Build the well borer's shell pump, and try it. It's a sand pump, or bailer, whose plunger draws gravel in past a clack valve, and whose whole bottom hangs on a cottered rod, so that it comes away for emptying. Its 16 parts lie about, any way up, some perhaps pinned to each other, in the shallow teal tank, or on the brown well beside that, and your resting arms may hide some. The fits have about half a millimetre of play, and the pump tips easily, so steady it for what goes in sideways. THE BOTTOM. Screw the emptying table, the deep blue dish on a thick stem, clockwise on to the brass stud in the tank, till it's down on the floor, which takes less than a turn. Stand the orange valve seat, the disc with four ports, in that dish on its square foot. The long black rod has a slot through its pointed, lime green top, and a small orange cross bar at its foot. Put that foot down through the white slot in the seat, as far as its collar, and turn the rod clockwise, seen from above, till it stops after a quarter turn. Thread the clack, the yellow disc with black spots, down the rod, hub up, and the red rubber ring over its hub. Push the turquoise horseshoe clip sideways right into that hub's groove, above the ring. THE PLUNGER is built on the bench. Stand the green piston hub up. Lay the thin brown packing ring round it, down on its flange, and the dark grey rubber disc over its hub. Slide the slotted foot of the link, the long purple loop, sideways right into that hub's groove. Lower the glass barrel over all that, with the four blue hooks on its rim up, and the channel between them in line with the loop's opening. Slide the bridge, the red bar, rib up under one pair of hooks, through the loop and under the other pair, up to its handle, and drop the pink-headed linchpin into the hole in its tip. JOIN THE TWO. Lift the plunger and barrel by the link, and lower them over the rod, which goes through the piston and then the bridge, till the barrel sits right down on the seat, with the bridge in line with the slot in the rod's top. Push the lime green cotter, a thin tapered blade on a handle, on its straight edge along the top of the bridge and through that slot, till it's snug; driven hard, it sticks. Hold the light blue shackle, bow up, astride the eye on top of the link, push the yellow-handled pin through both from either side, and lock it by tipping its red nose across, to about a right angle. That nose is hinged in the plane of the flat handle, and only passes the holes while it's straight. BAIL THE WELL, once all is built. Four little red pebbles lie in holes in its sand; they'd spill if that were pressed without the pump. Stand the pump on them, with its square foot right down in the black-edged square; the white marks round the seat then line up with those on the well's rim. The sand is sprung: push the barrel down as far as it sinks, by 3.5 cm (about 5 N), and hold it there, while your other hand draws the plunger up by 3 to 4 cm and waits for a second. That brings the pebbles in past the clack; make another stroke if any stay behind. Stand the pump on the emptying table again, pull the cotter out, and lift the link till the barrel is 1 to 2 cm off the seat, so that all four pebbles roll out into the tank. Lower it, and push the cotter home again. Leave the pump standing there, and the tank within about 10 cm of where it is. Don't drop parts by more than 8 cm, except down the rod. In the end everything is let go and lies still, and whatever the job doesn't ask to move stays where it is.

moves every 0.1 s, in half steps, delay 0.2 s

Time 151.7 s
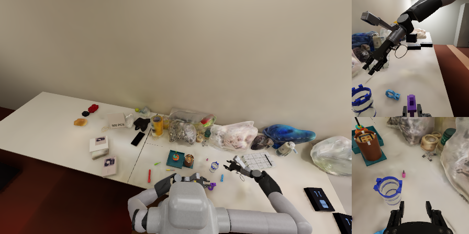C549 R617787365448562559572494570045e644702259 L572786322597525498498500400021e436767285

R539562514496500503500
R532562509
R521542505496500501500
R515534506
R515532506498500502500
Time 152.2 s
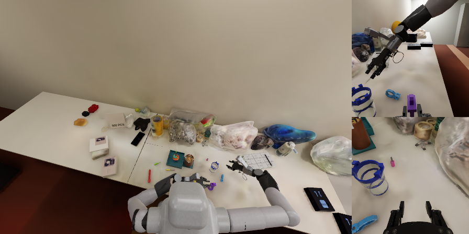C549 R626800368447564556571497570045e643711268 L572787322597525498498500400021e436767285

R515532504
R512528502496500501500
R511522502
R509516503
R507514503
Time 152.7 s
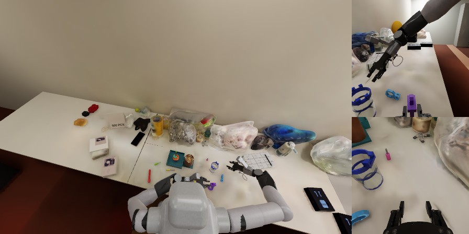C549 R630807369446564555571499570045e642716273 L572787322597525498498500400021e436767285

R506514501
R506514501498498502500
R506514501
R504510501
R500504500
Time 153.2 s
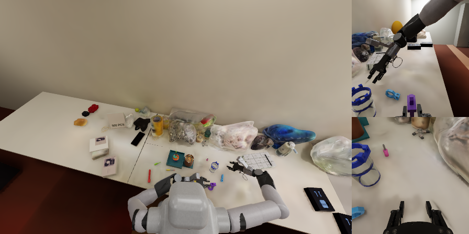C549 R631810370446564554570500571045e641719276 L572787322597525498498500400021e436767285

hold
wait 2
L514504500
L528508499
L542510497
L549512500
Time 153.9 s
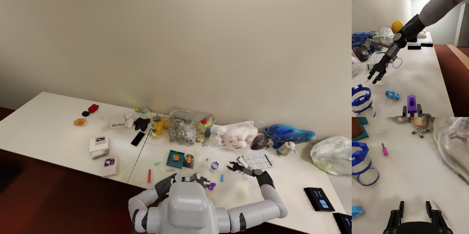C549 R631811370445564554570500571045e640720277 L575788321597525498498500400021e439767285

L540508500
L528504499
L514500502500500500479
L504498501500500500479
L500498502500500500490
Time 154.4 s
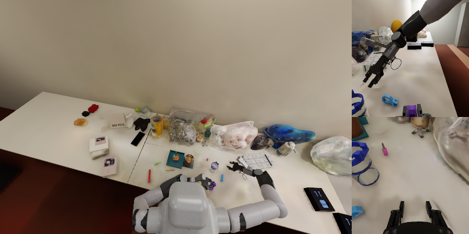C549 R631811370445564554570500571045e640720277 L583790321597526498498499400011e446769286

L498498502500500500491
L498498502500500500491
hold
L500484500
L500468500
L500442502
L499428504
L500450502
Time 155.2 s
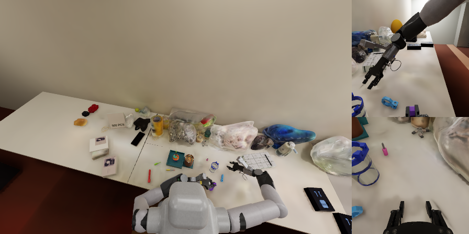C549 R631811370445564554570500571045e640720277 L583785321596527498498498400010e446769287

L500480502
hold
hold
R485484496504502499514 L483486509504494497491
R469468495508502499514 L468472517506490497491
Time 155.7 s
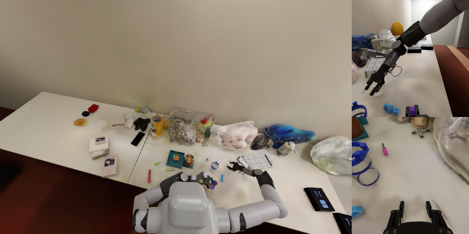C549 R631811370445564554570500571045e641718275 L583779321597526498498499400010e444768288

R445444485514500498509 L444454529508484497491
R430428483518502497500 L425442538509478494491
R430430481516502497500 L425452536509478494491
R441442483514500498500 L434470529510480496491
R445446487514500498500 L437476526510482496491
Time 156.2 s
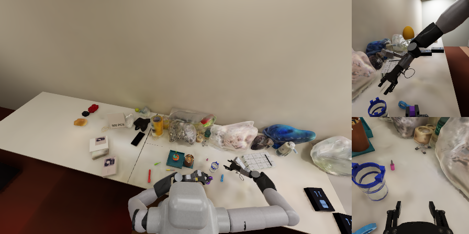C549 R618797368449558563573490568058e643709266 L569768329596522514513506401010e435766283

R466466491508500499500 L462486514506490497491
R462472490506500499500 L458494515506488497491
R452466492510502498500 L443496523507482495491
R435458488512498500500 L433500527508478497491
R460474490508498501500 L460502515504486499491
